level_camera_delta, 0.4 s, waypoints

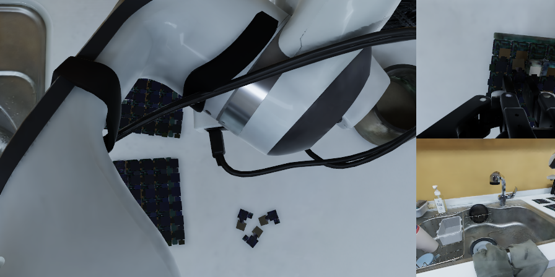R 144 669 204, -1 100 -3, -4 3 100, 15. Camera 699, 12 97 23, 99 -12 0

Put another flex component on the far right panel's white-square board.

R497497517503509500486
